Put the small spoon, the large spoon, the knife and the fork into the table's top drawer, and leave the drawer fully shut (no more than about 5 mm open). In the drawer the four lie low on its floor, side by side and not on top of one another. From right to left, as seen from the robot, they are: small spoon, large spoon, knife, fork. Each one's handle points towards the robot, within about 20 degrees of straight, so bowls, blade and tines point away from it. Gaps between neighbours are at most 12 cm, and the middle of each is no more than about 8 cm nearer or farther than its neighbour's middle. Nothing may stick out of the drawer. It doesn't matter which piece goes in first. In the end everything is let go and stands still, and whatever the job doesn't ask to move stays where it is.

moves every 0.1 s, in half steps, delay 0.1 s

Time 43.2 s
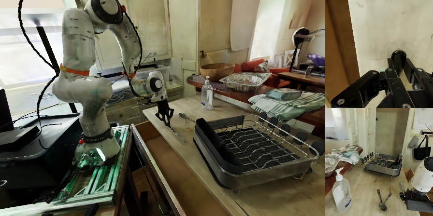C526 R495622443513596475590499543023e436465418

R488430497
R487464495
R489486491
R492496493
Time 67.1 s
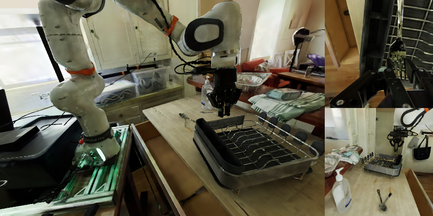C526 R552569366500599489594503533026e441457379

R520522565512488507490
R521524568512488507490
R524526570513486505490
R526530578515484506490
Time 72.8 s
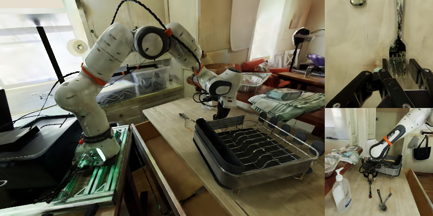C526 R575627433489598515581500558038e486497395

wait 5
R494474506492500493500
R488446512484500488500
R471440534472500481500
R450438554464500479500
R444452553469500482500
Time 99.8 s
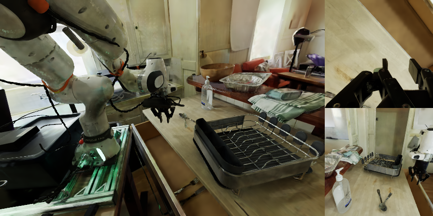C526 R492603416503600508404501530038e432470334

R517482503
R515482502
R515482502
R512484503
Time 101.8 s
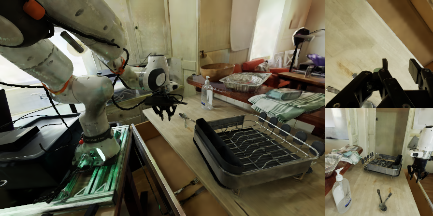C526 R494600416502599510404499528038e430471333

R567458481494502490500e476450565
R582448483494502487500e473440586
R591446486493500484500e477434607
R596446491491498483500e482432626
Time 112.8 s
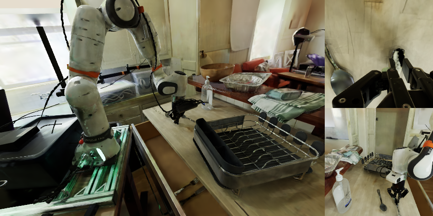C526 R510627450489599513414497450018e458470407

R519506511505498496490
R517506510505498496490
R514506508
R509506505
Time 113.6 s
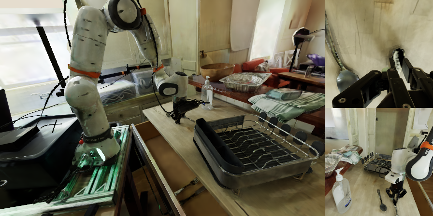C526 R512628451491598515414500449018e460472407

hold
hold
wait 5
R499498497500500500520
R499498497500500500520
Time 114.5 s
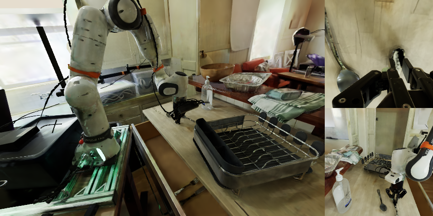C526 R512628452491598515414500449018e460472407

R499498497500500500520
R499498497500500500512
hold
hold
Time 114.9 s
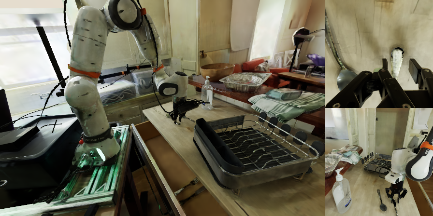C526 R512628452491598515414500449038e460472407

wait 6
R498492499514500508500
R497486498526500515500
R498486496535500523500
R500488493540500526500
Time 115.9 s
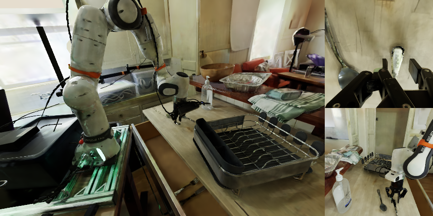C526 R512627451487596524414501449038e462472402

R504492500540498526500
R506500510540498526500
R505508519528498519500
R504518525518498513500
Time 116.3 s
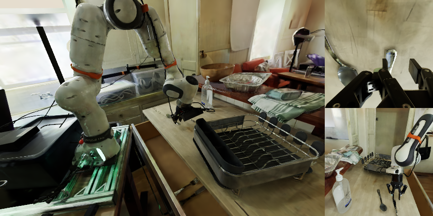C526 R512625448477588541414501450038e466472394

R501520526509498508500
R497518528506498506500
R499516525506498506500
R503516518504500505500
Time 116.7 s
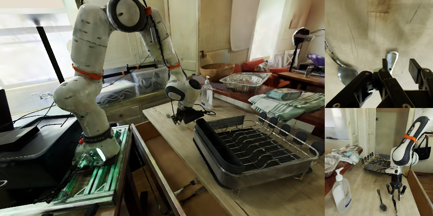C526 R511627449475587543414501449038e468474392

R505514515504500505500
R505514515
R505512515
R506512513
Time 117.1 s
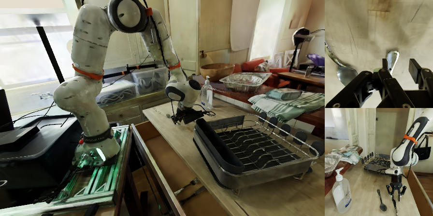C526 R511627449475587543414501449038e469475393

R506510513
R505510512
R501508510
R500504504
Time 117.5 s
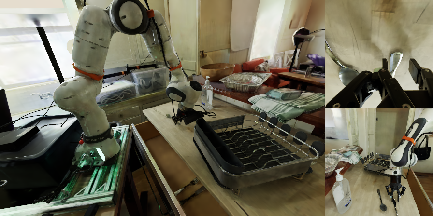C526 R512628451474586544414500449038e470476393

hold
hold
R498496499
R498496499
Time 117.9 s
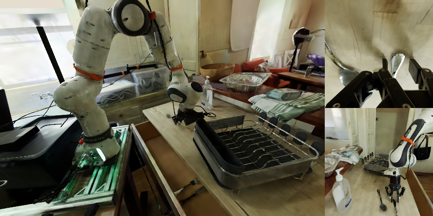C526 R512629451473585545414500449038e471477393

R498496499
R498496499
R498496499
R499496497
R499496497
R499496497
R499496497498500499462
R499496497498500499462
R497498498498500499465
R497498498500500500474
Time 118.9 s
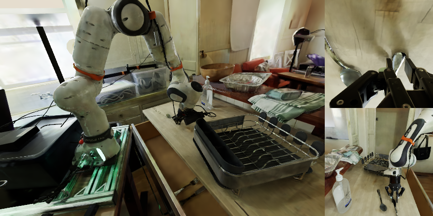C526 R513628451474586545414500449019e471477393

R495500497500500500481
R495500497499500502481
R495500497500500500481
hold
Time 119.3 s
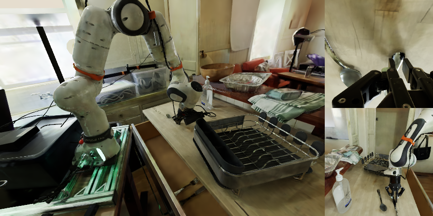C526 R512628451474586545414500449019e471476392

hold
hold
hold
R502484501
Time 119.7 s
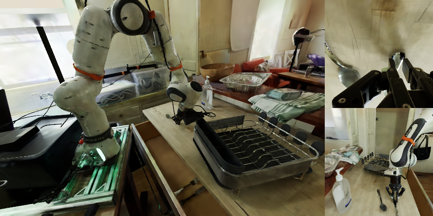C526 R512628451474586544414500449018e469475392

R502468501
R502428501
R500392500
R498408499
R496436495
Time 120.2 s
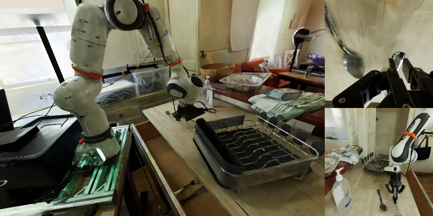C526 R513617452474585546414502448018e465471392

R491472492495502501490
R490496494495502504490
R493506496495502504490
R498506499
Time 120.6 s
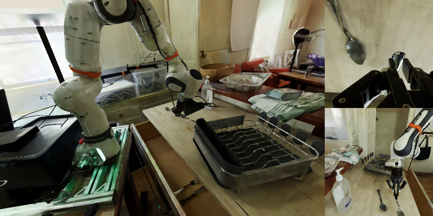C526 R512613451474585545414501449018e460467391

R502504501
R505504503
R505502503
R505502503
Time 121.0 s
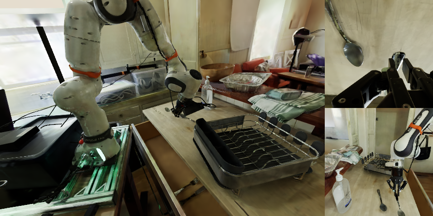C526 R511614451474586544414500449018e460467391

R504502505
R504502505
R504502505
R504502505
R505502503
R503502502
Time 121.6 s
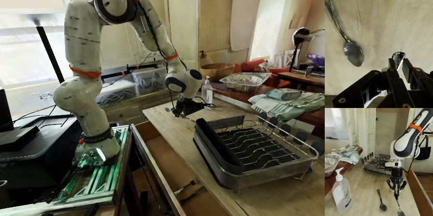C526 R512614451474586544414500449018e460467391

hold
hold
hold
hold
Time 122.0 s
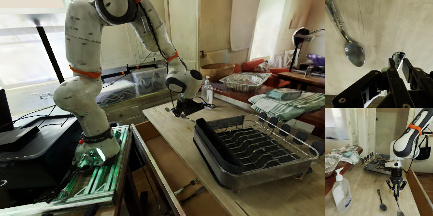C526 R512614451474586544414500449018e460468391

hold
R495494469496504500490
R489488440489508498490
R481482414485512498490
R477478424488512497490
R471472418486512496490
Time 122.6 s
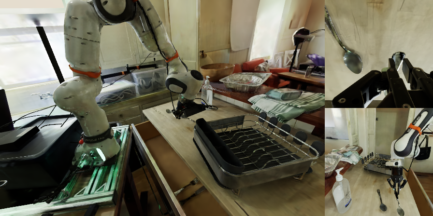C526 R512614443475587542412498453018e458466390

R468470412485514494490
R466468399481516493490
R471474416485514494490
R471472411483514493490
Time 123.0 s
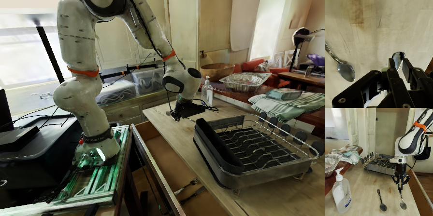C526 R510612432478590538409495458018e452462388

R471474407482514492490
R470474397480516491490
R475478416484514491490
R473476415484514491490
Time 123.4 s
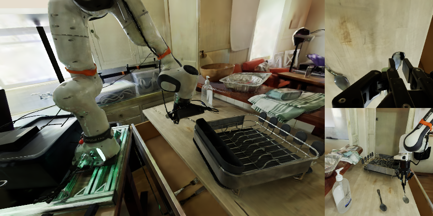C526 R507609421481593532407494464018e445459386

R472476409484514491490
R471474399482516492490
R475478416484514491490
R474478413484514491490
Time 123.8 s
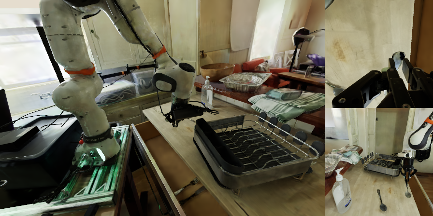C526 R505607409484595527405493471018e439456384

R474478410483514490490
R473476400482516492490
R475480420484514491490
R476480419484514491490
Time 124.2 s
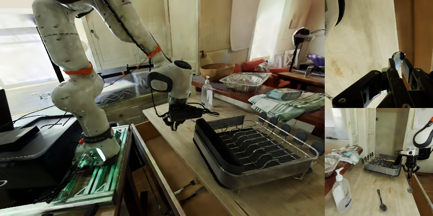C526 R503605397487597521403492477018e432455383

R476480414484514491490
R474482401483516490490
R478484420486514492490
R479486418484514491490
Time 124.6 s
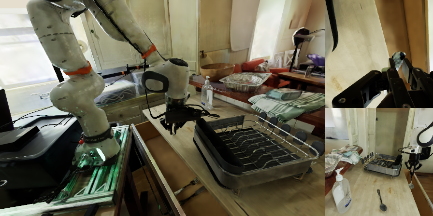C526 R501603385489598515402492484018e427454381

R481488414484514491490
R480488404483516490490
R483490423487512490490
R484494421487512490490
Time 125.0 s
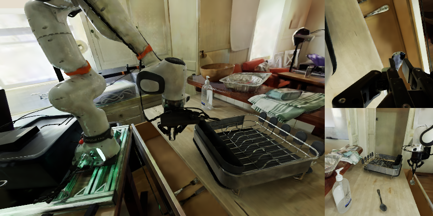C526 R499602373492599509401492491018e424453380

R486496417484514491490
R486498406483514490490
R486498425486512492490
R489504424488512493490
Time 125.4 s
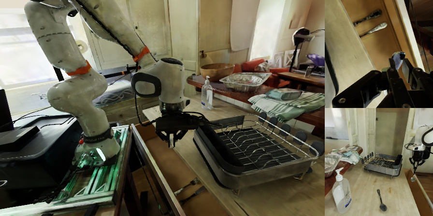C526 R498602361494600503400494497018e423453379

R494510420488512493490
R497518410486512492490
R498518429490510494490
R504530430490510494490
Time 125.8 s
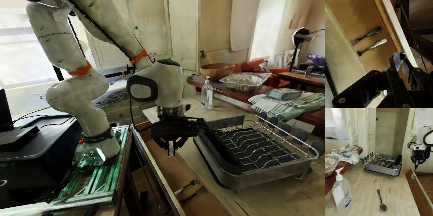C526 R497603349496600497400496503018e424453377

R513536426491510495490
R519542416490510494490
R519538432493508496490
R520544431493508496490
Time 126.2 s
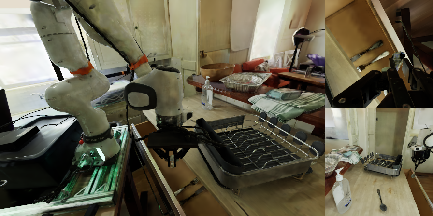C526 R498607338497600493400497507018e430455373

R524548428491508495490
R526554420489510496490
R520546438493508496490
R521562452493510496490
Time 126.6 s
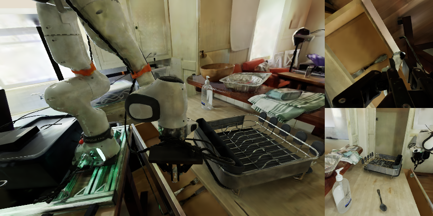C526 R500612328496599488401498512018e439458368

R522576467494514494490
R523592472494516494490
R530596485501526491490
R538592494507536488490
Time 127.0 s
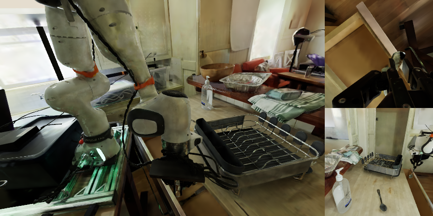C526 R501623323497599486402499520018e449463362

R546580501514542485490
R548570505518548481490
R550562506521550480490
R545556506521550480490
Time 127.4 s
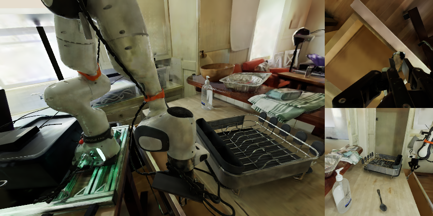C526 R506633324500600493409502541018e458471354

R545556506519552479490
R546558508519552479490
R543572509517554482490
R542586511515554486490
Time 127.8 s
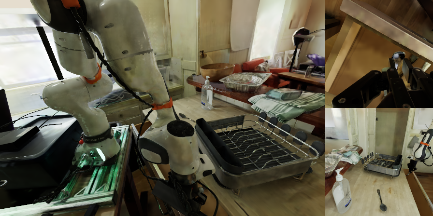C526 R511641324506600502422504563018e461479345

R534568509511540490490
R530576508506536494490
R528580507504536498490
R526584506502536501490
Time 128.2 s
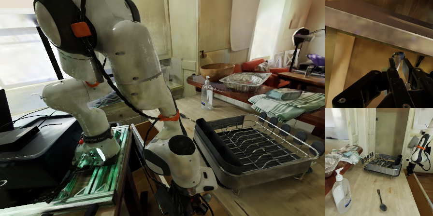C526 R513653325508600505436501577018e467488340

R525584505499534502490
R521576503497530501490
R518566501497526501490
R514554499497522501490
